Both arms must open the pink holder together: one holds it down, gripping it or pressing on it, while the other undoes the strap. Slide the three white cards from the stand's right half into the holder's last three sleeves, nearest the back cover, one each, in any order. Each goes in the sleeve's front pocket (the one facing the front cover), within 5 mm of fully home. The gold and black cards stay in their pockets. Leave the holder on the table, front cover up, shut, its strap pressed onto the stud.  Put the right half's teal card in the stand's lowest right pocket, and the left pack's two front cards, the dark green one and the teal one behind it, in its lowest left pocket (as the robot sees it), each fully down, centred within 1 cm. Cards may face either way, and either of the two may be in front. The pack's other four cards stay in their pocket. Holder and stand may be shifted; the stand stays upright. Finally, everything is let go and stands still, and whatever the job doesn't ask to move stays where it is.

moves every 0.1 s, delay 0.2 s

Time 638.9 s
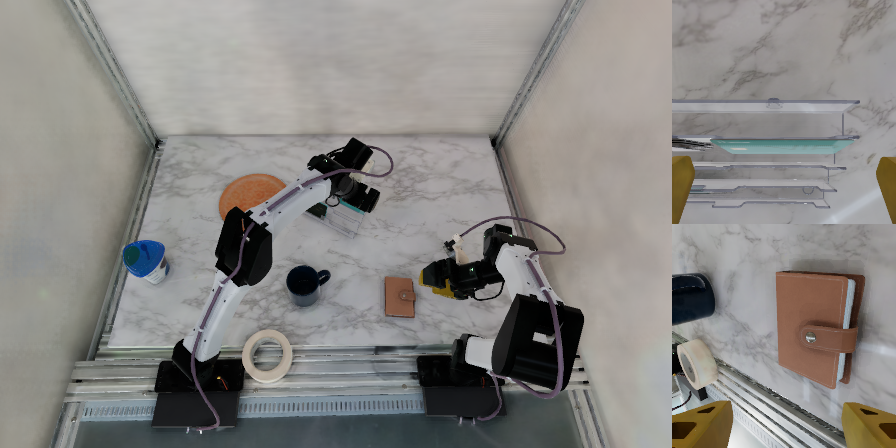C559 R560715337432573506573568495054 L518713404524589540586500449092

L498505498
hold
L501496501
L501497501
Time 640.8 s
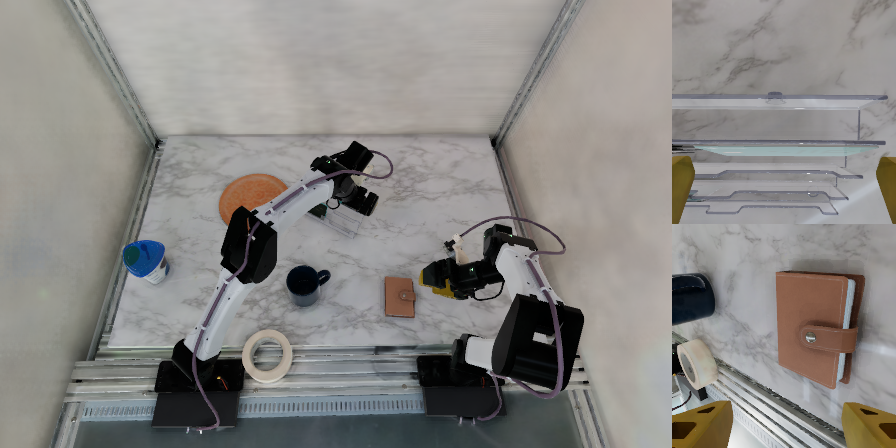C559 R560715337432573506573568495054 L518717404521591536586500449092

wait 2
L501499501
L502500502
L501500502
hold
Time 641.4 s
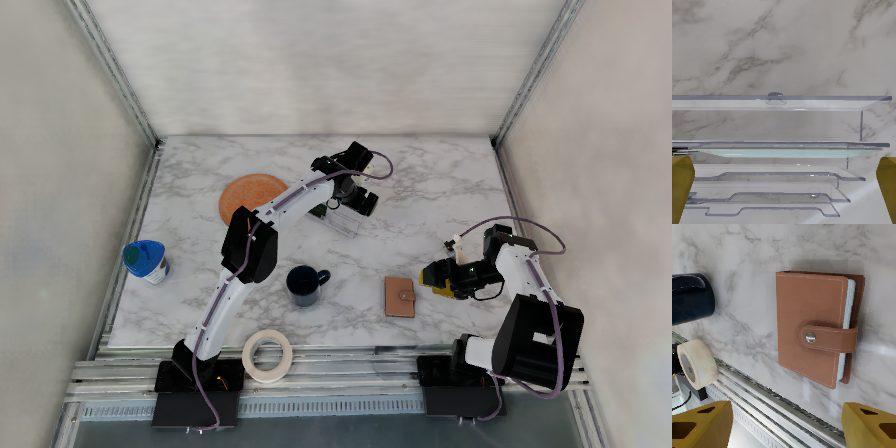C559 R560715337432573506573568495054 L518718405521591536586500449092

hold
hold
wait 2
L500501500500500501489
L500501500500500500489
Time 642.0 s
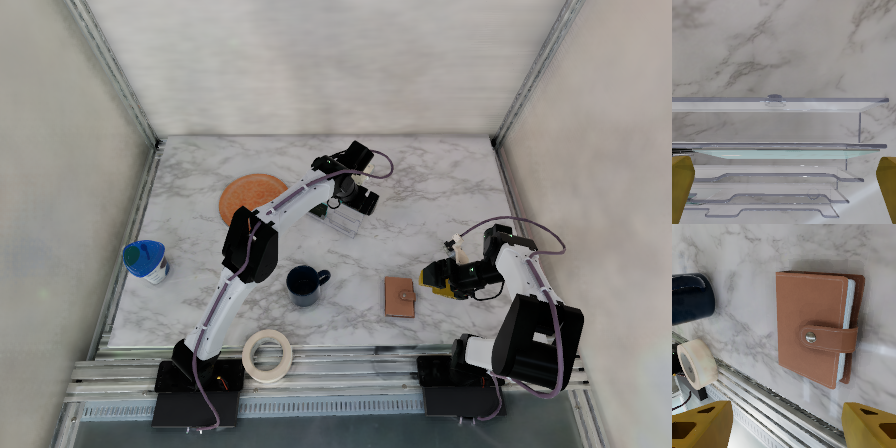C559 R560715337432573506573568495054 L518718405522590537586500449092

L499501499500500500493
L499501499
L499501499
L499501498
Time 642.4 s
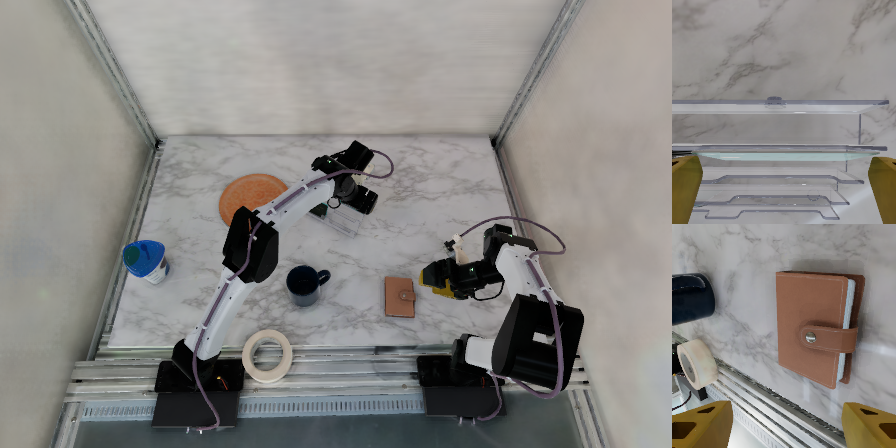C559 R560715337432573506573568495054 L518718406522590537586500449084

L499501499
L499501499
hold
L499500499
L500497499
L500495500
L500494500502500499500
L500492500503500498500
L499492500505500497500
L500490500506499497500
L500491500504499498500
L501491500503499498500
L501491500
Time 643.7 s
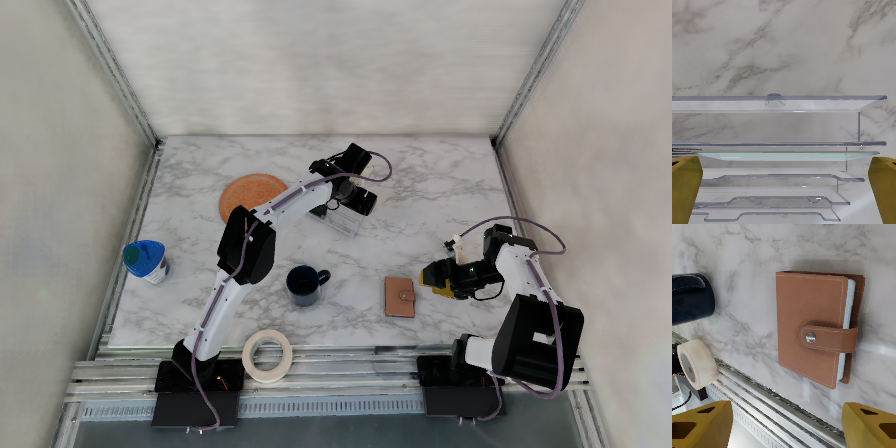C559 R560715337432573506573568495054 L518717405524589540586500448084

L501491500
L501491500
L501491500
L501491500
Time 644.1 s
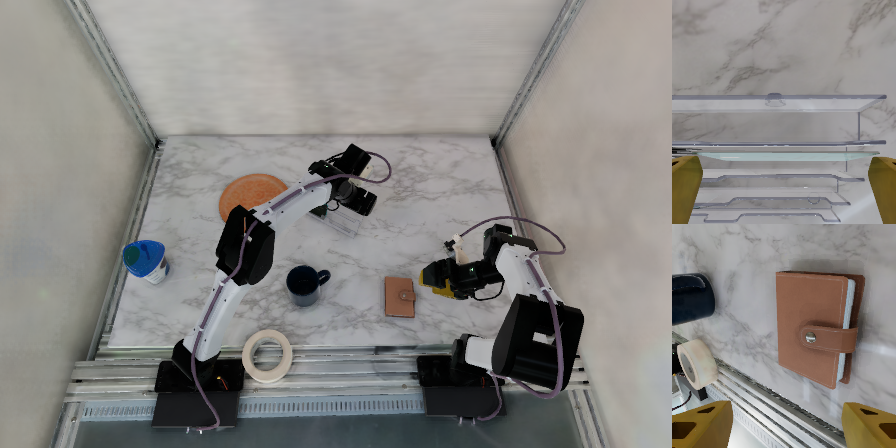C559 R560715337432573506573568495054 L518717405524588540586500448084

L501492500
L501492500
L500492501
L500492501
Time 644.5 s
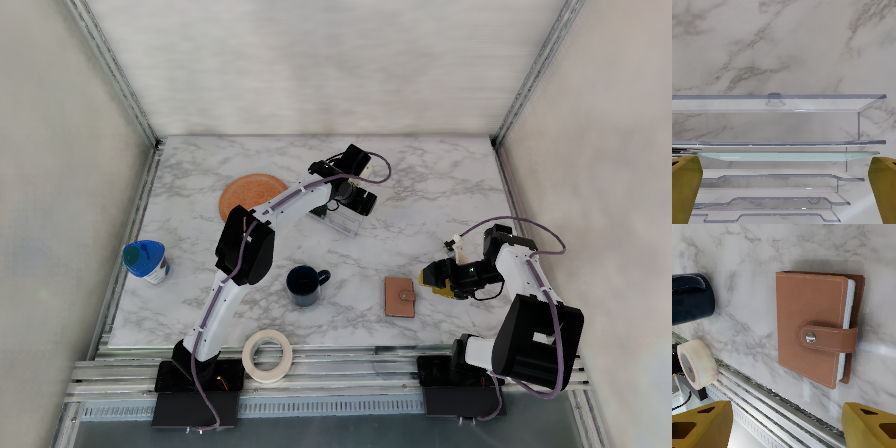C559 R560715337432573506573568495054 L518717405524588540586500448084

L500492502
L500493501
L500494501
L500496501
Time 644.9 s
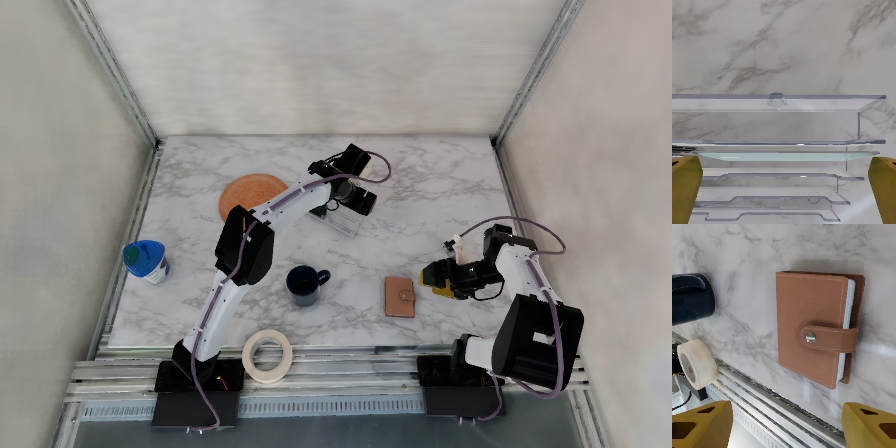C559 R560715337432573506573568495054 L518717405524588541586500449084

hold
hold
hold
L502491502
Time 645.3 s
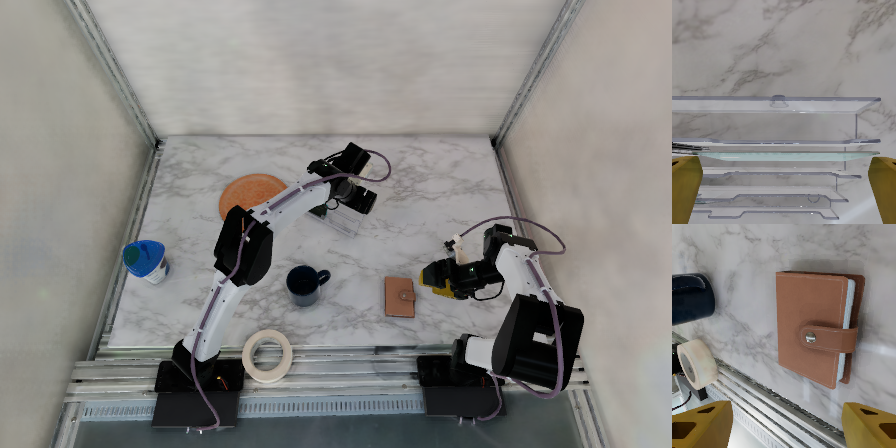C559 R560715337432573506573568495054 L518716405525588542586500449084

L503482504
L502476503
L500481500499500501500
L491501488494500504500
L484511479492500506500
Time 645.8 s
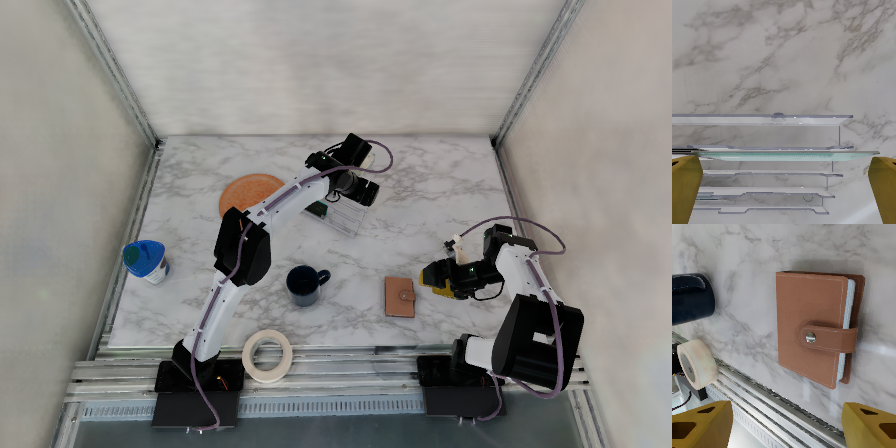C559 R560715337432573506573568495054 L519705407527585545586499449084

L482516475493500505500
L482516474494500504500
L489509484497500501500
L497509494
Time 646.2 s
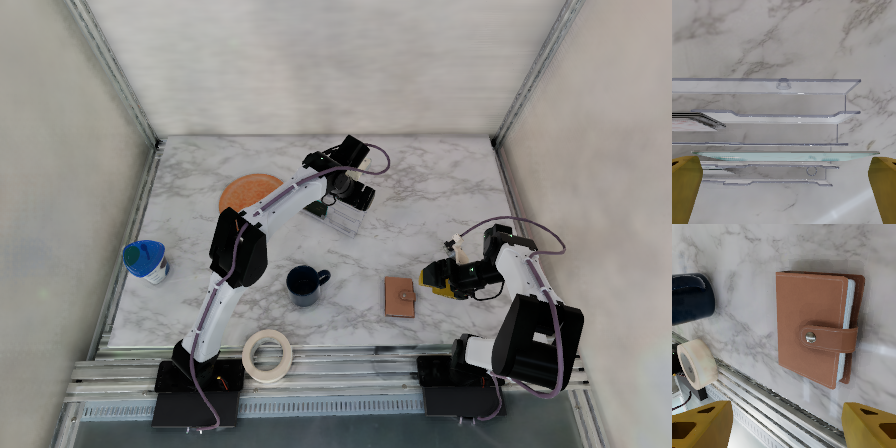C559 R560715337432573506573568495054 L514709401522589539586500449084

L501511499
L502514499
L503511501
L504507502502500498500
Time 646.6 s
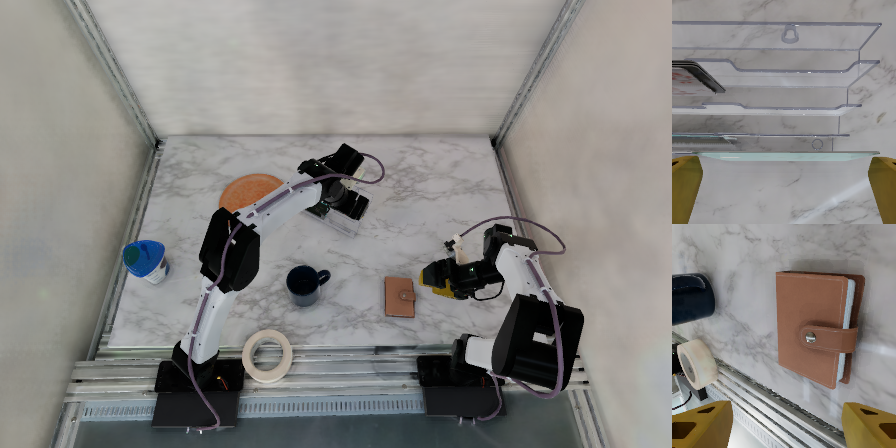C559 R560715337432573506573568495054 L511713397520591536586501450084

L505505502502500498500
L504506502502500498500
L503508501
L503510500
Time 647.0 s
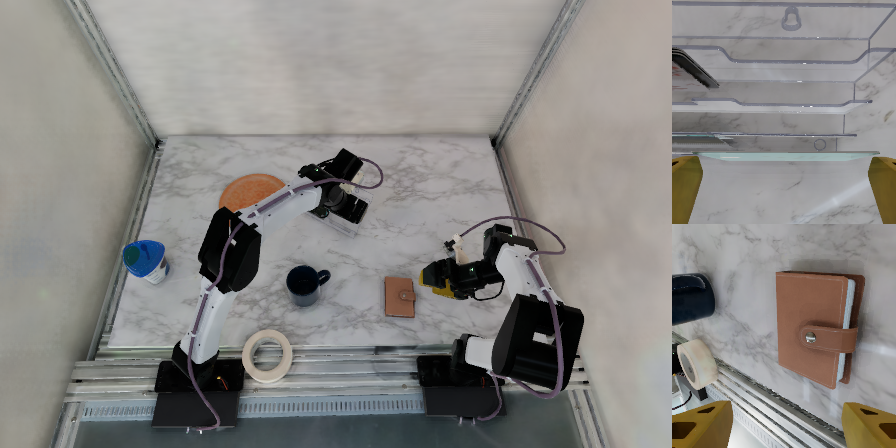C559 R560715337432573506573568495054 L511715397521591537587500450084

L504506501
L504503502
L505500503502500498500
L504500502
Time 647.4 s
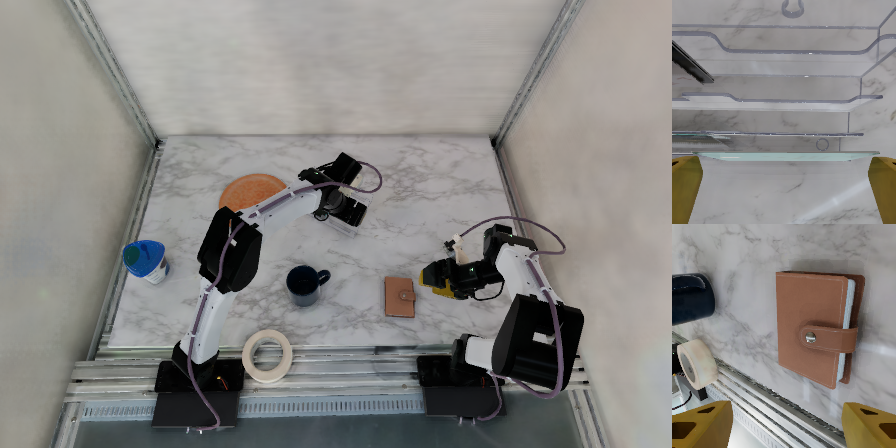C559 R560715337432573506573568495054 L511718396521591537587500450084

L503501501
L503501501
L503501501
L503500501
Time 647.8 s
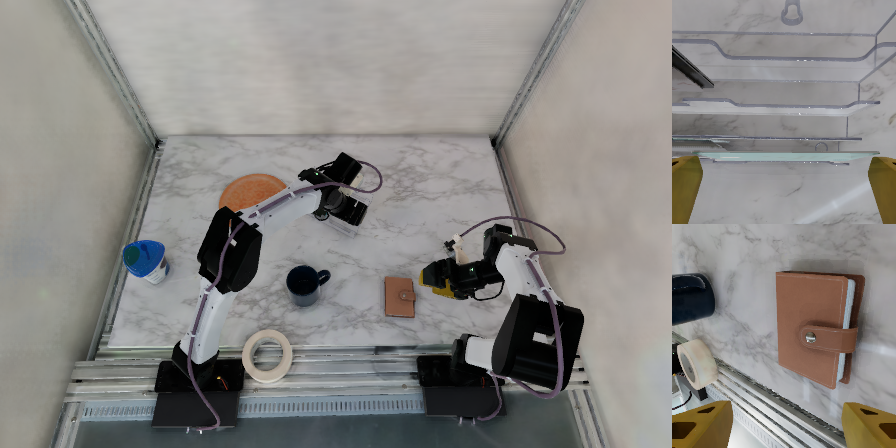C559 R560715337432573506573568495054 L511718397521590537587500450084

L502501500
L501501499
L501501499
hold
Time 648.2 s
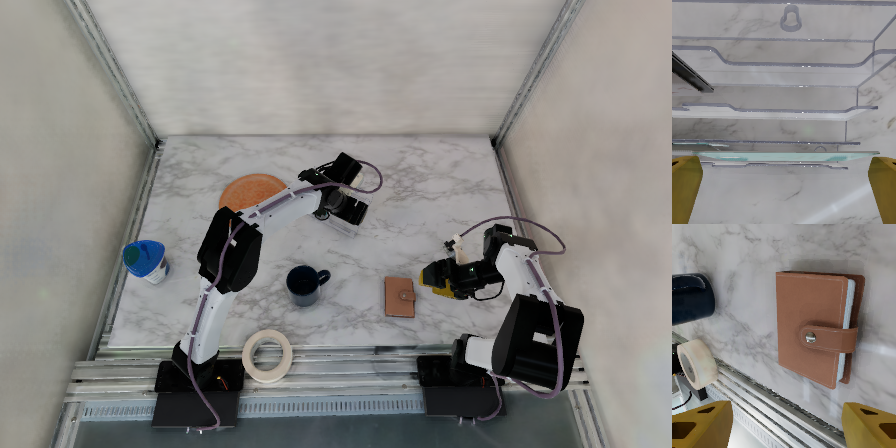C559 R560715337432573506573568495054 L511717397522590538587500450084

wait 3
L501504499502501499500
L502508498504501498500
L501512497504501498500
L503510499504501498500
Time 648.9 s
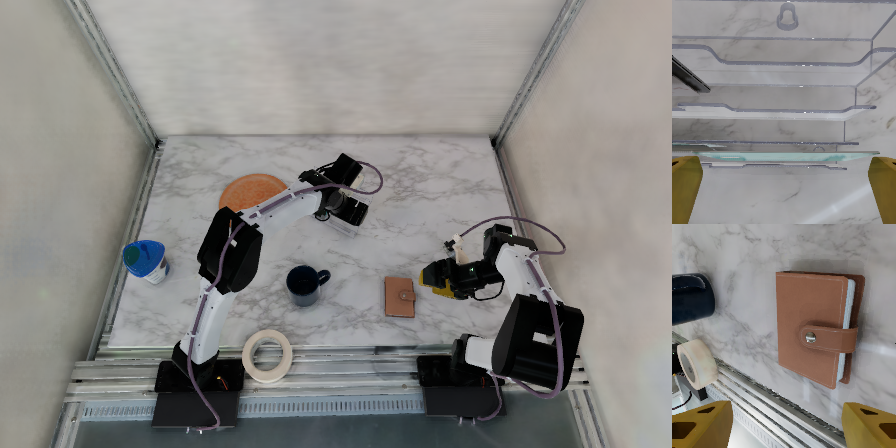C559 R560715337432573506573568495054 L511719396522590538587500450084

L503506503504500497500
L502506503503500498500
L501507502503500498500
L501506502
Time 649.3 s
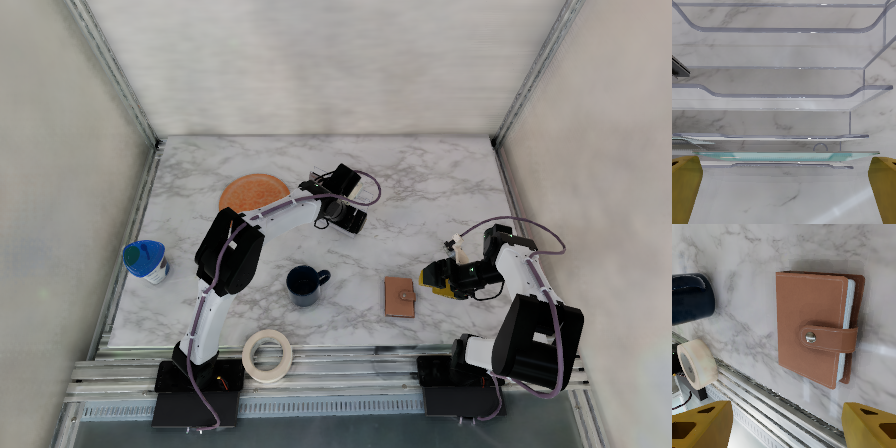C559 R560715337432573506573568495054 L511724394523589539586500449084

L501504502
L501503502
L501503502
L501504501
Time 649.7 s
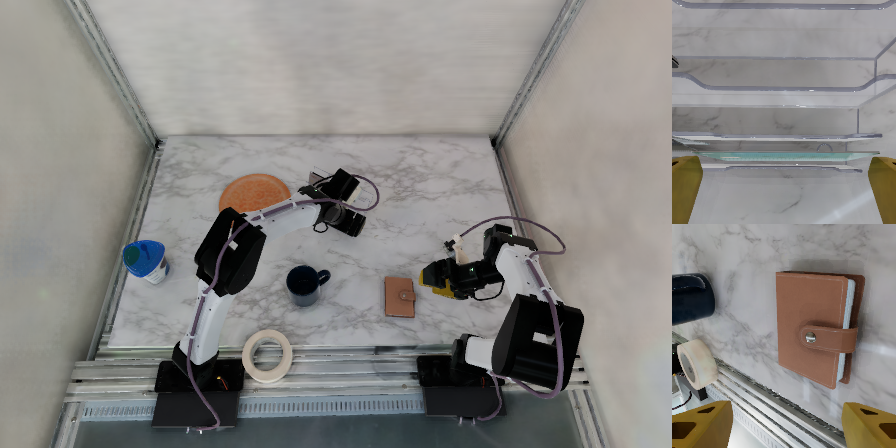C559 R560715337432573506573568495054 L511726394524588541586500450084

L500504501
L501505501
L500505500
L500503500
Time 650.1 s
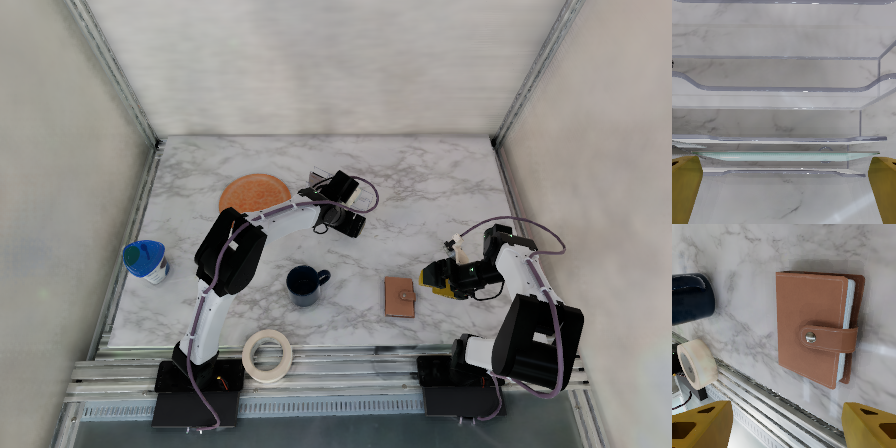C559 R560715337432573506573568495054 L511728394524588541586500450084

hold
hold
hold
L500501501500500500508
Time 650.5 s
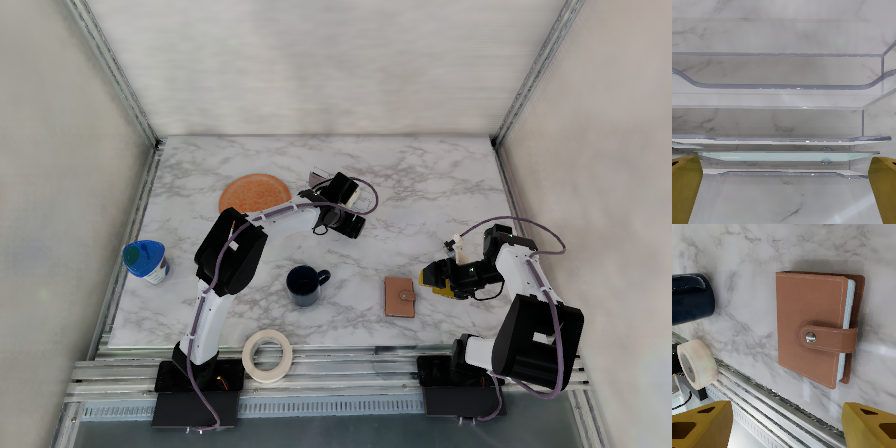C559 R560715337432573506573568495054 L511728394524588542586500450084

L500501500500500500508
L500501500500500500505
hold
hold
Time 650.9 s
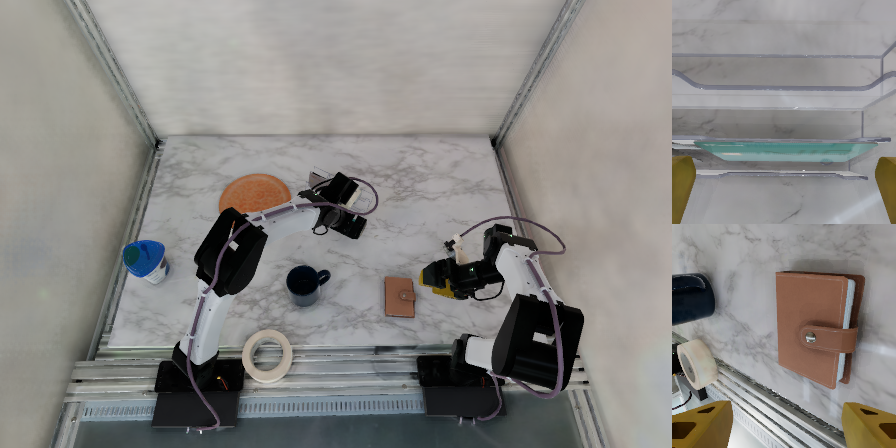C559 R560715337432573506573568495054 L511728394524588542586500450091

hold
L498492499
L497484497
L489474493
L482465489
L473461484
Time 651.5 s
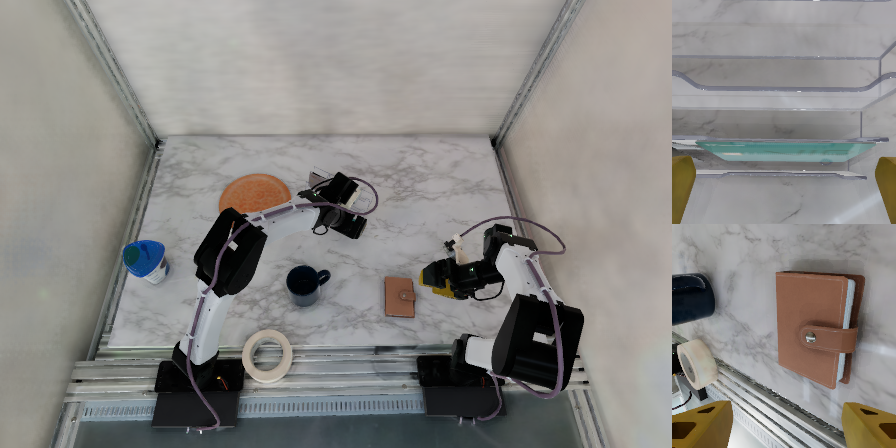C559 R560715337432573506573568495054 L511726394525587543586500450091

L468463482497500502500
L464468480496501504500
L462472481495501504500
L470486484494501505500
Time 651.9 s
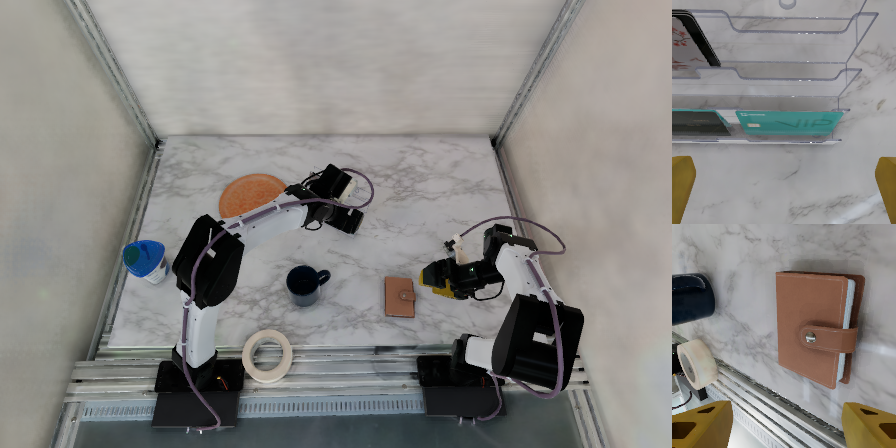C559 R560715337432573506573568495054 L506710390527584546587499450091

L481498487494502504500
L489508490494503504500
L492512492494503504500
L493510493494502503500
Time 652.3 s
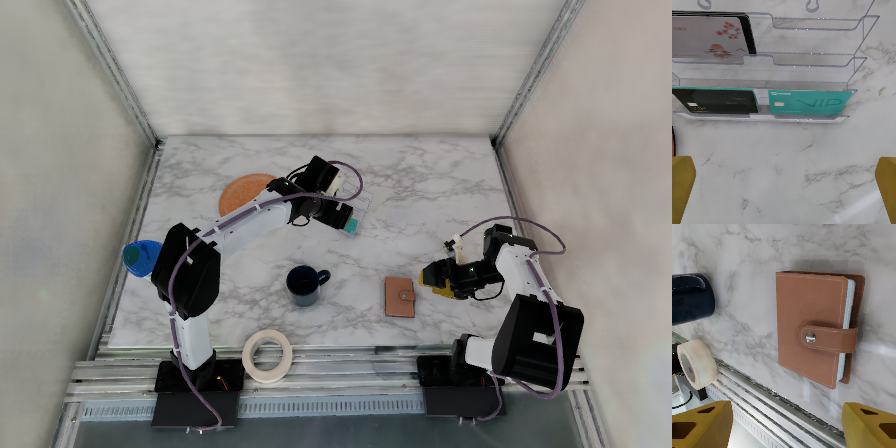C559 R560715337432573506573568495054 L500704388526585546587500451091

L494509494495502502500
L495508495496501502500
L496506497497501501500
L498505498
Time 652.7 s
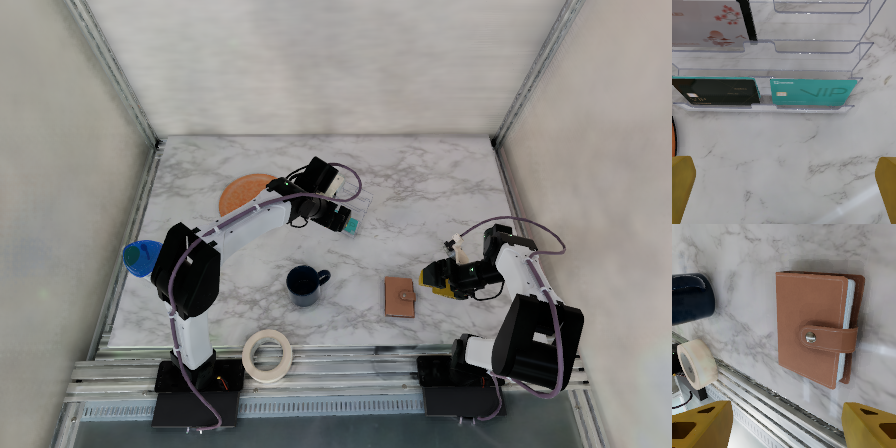C559 R560715337432573506573568495054 L499705387524586544587501450091

L499504499
L500503500
L501502500
hold
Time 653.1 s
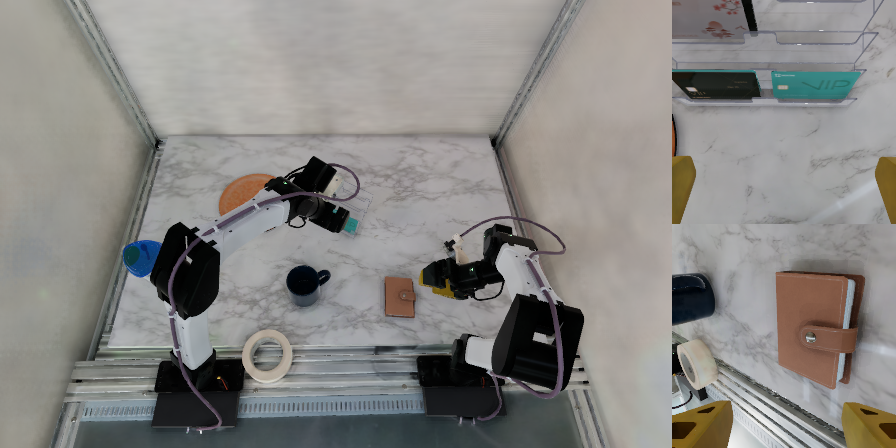C559 R560715337432573506573568495054 L498706386525587542586500449091

hold
hold
hold
hold
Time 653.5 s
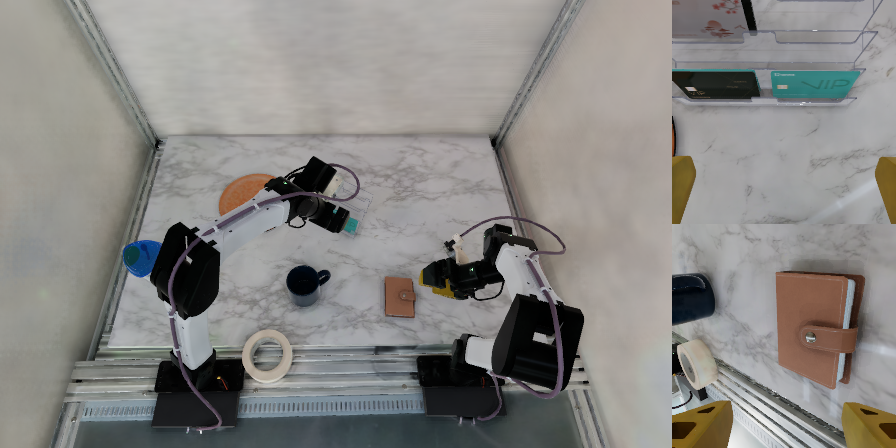C559 R560715337432573506573568495054 L498706386525587542586500449091

hold
hold
hold
hold
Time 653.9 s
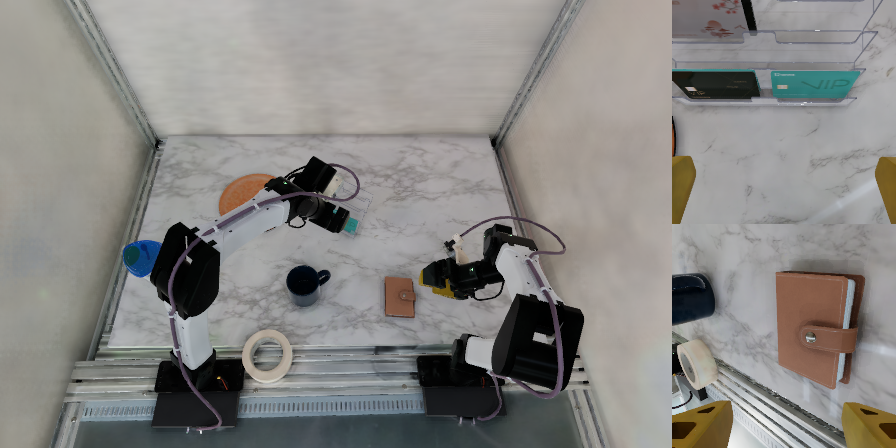C559 R560715337432573506573568495054 L498706386525587542586500449091

hold
hold
hold
hold
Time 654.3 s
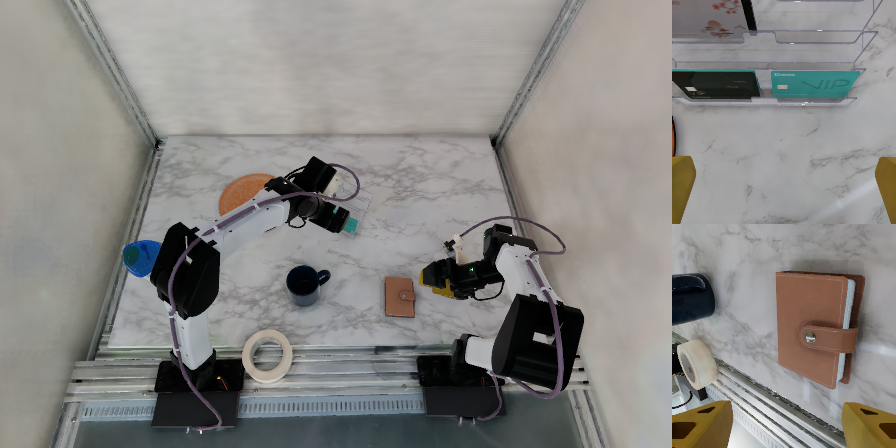C559 R560715337432573506573568495054 L498706386525587542586500449091

done
